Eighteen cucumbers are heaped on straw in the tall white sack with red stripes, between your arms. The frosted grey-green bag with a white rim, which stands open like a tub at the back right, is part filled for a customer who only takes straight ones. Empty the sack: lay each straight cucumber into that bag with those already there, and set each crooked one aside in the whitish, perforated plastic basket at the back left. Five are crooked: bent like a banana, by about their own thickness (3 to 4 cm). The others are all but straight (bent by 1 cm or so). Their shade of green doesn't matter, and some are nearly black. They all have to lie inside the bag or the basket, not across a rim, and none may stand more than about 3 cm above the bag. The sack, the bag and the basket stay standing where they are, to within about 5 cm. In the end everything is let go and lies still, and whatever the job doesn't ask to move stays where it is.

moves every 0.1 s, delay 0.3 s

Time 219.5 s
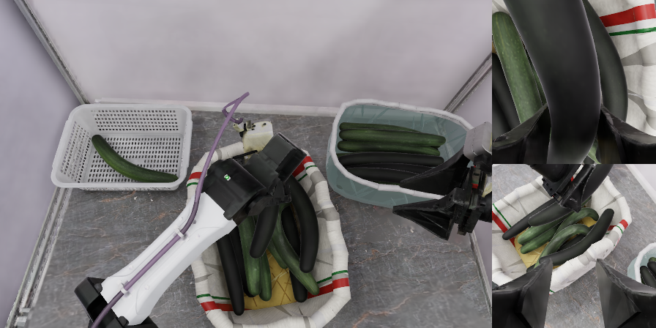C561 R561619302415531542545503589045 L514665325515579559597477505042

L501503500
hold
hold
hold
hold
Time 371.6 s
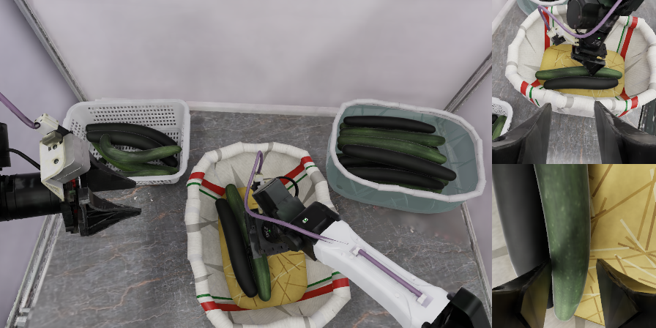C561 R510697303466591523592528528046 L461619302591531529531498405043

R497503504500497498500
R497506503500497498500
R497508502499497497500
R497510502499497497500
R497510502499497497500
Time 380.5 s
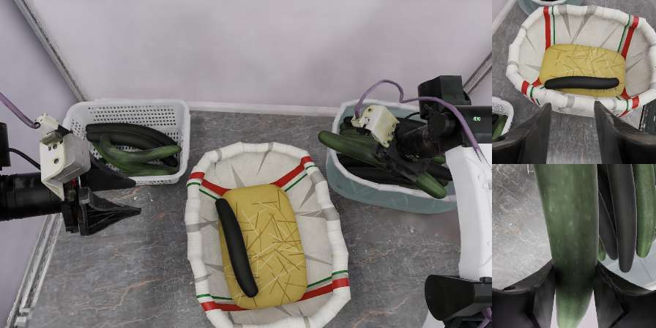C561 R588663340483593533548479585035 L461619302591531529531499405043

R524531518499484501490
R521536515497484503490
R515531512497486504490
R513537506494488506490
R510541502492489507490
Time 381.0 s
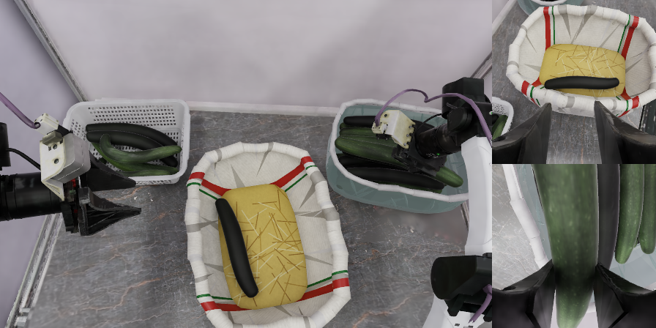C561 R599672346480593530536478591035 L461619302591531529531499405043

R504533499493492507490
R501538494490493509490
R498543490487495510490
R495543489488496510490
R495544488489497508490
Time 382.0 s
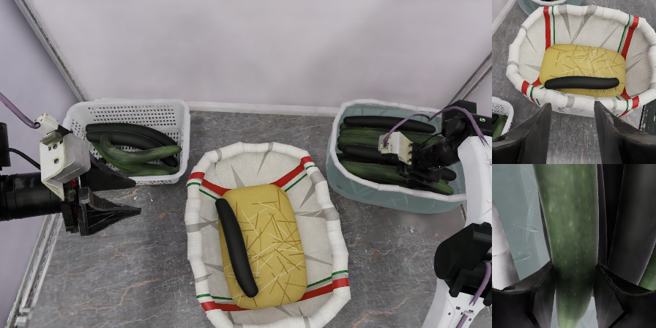C561 R606694347469594516526492596035 L461619302591531529531499405043

R495507491495499504500
R495508491495500504500
R495508491495500504500
R495507491495500503500
R496505491495500503500
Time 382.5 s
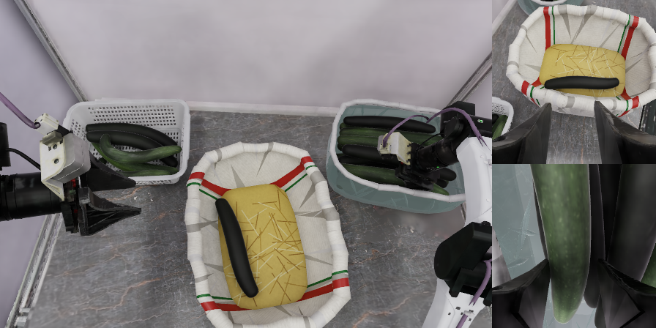C561 R606695348468593517525491596047 L461619302591531529531499405043

R497502491495500502500
R498492492496500502500
R498483492496500502500
R495468495501507501500
R493462499506513500500
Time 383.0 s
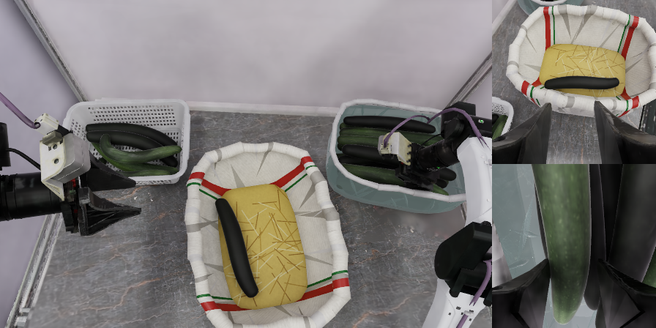C561 R605694347467593517525492596047 L461619302591531529531499405043

R488461502509519501500
R486450510515523500500
R483445523520525499500
R480449531521526498500
R481460537521527498500
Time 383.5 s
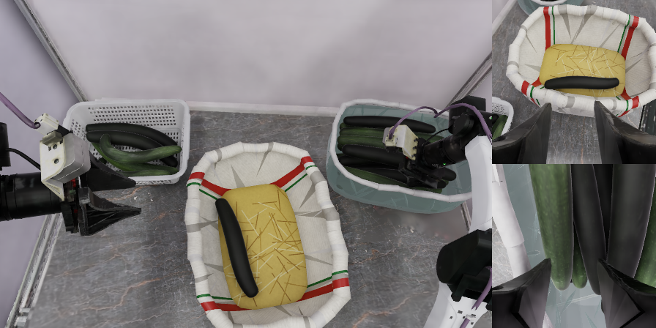C561 R603683346467591525537488592047 L461619302591531529531499405043

R486469539519528498500
R492475538518527498500
R497474536518525498500
R500475530517522497500
R502475525515519497500
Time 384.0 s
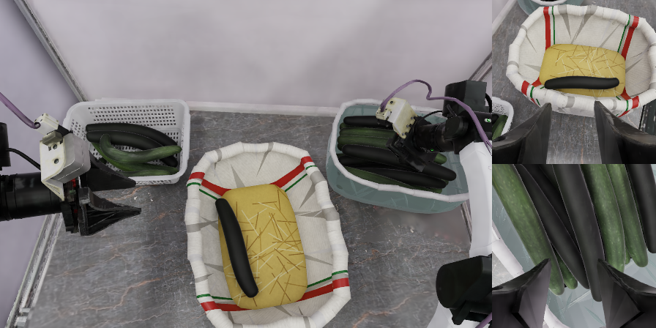C561 R594671356477583550557470577047 L461619302591531529531499405043

R502474521515517497500
R502475519514516497500
R502477517513515497500
R502476517513515498500
R502477516513514498500
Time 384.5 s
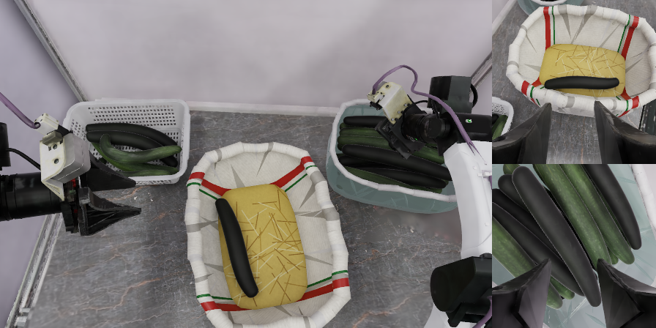C561 R593668363487578562568462563047 L461619302591531529531499405043

R502478515513514498500
R502479512512512498500
R502478510510510498500
R503478508509508498500
R504478507509507498500
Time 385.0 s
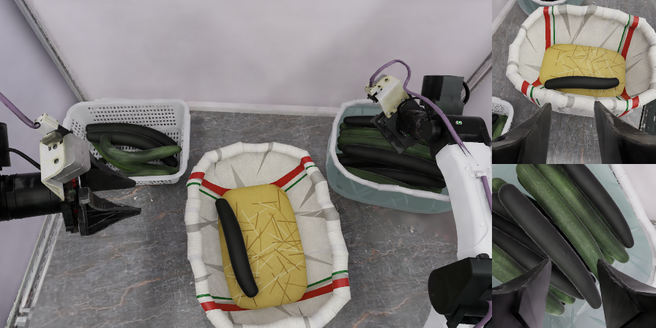C561 R592668367493574567573458554047 L461619302591531529531499405043

R503478507508506497500
R503479506508506497500
R502481505507505498500
R502484504506503499500
R502490503504502499500
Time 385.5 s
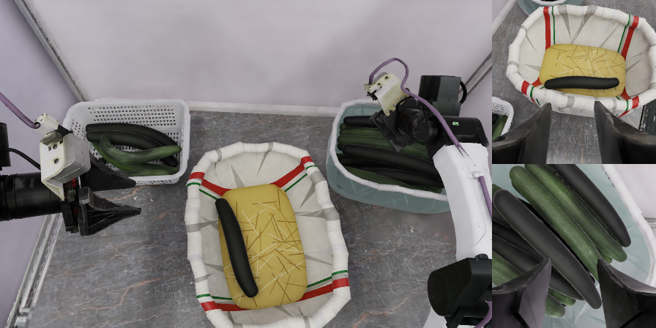C561 R592666367497572569575456550047 L461619302591531529531499405043

R502496502
R501502501
R500504500
R500504500
R499504500
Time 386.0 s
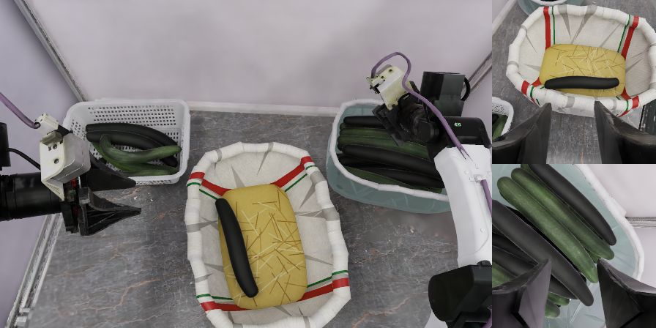C561 R593661369500567574575451544047 L461619302591531529531499405043

R499504500
R499504500
R499504500
R499504500
R500504500
R500504500
R491502494498501502500
R482501489497503503500
R470500481495504506500
R461498474494504507500
R469496474494505506500
R472494471495506506500
R474494469495506507500
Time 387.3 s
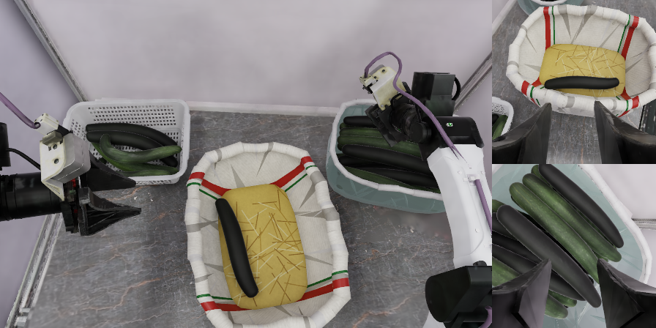C561 R584662367498569572577455545047 L461619302591531529531499405043

R473495469494507507500
R468497467493506507500
R465498466493506507500
R465499465493506508500
R477498472494506506500
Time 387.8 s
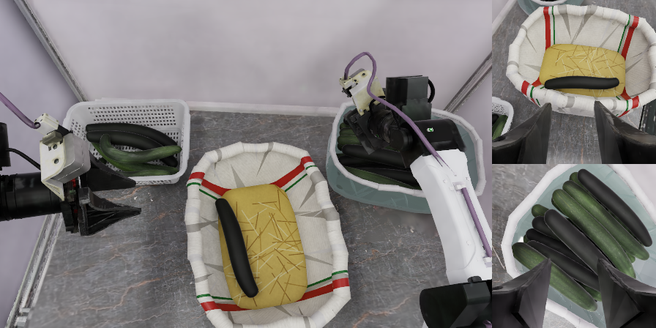C561 R570660359494572569581464545047 L461619302591531529531499405043

R479499471494506506500
R478501471494507505500
R472502468493506506500
R476501472494505505500
R477502471494505505500
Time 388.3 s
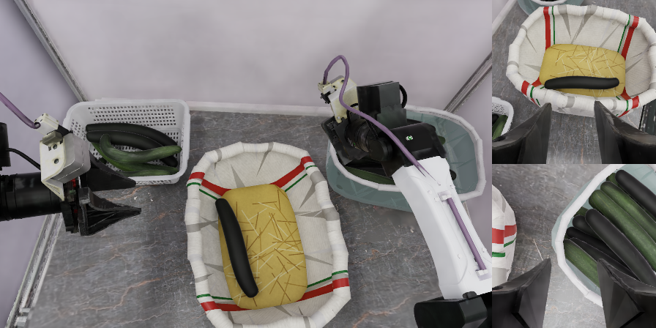C561 R557660352489575565585473545047 L461619302591531529531499405043

R478504470493507505500
R473506466492507505500
R478504471493506504500
R479506471493506504500
R480508471493507504500
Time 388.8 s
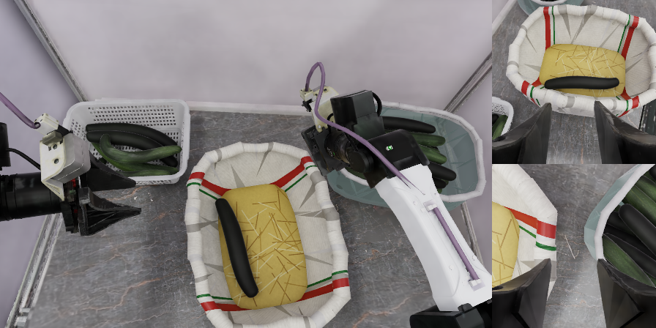C561 R544661343485578561588482544047 L461619302591531529531499405043

R476509468492507504500
R480507472493506503500
R480508472493506503500
R481510472493507503500
R477514469492507503500
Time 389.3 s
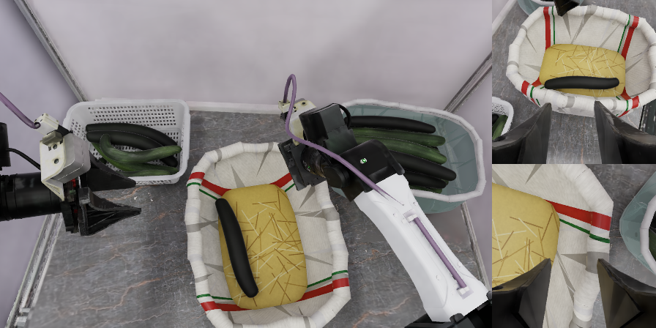C561 R529663334480581556590492543047 L461619302591531529531499405043

R482512473493506501500
R482512473493506501500
R483514474493507501500
R478518471491507501500
R484517476492506500500
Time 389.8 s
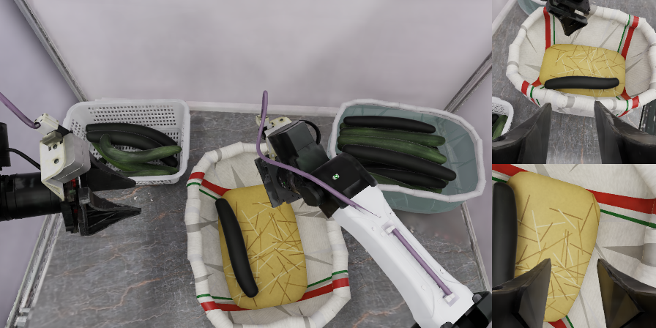C561 R519666326477583551591499541047 L461619302591531529531499405043

R483520476492507499500
R483525477492507499500
R480530475491507498500
R478535473490507497500
R480533478492507497500
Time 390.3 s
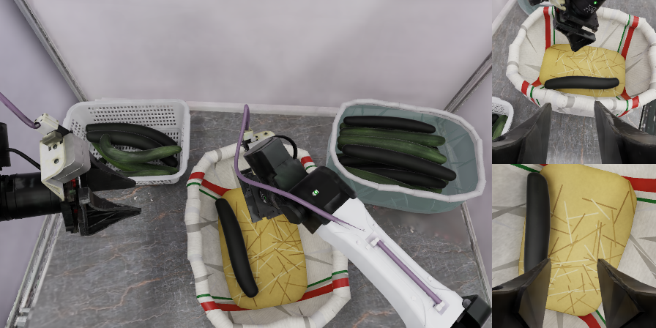C561 R509667318475584548593507537047 L461619302591531529531499405043

R485531482493508497500
R490527487494507497500
R492524492496507497500
R494522494497506497500
R496522495498506496500
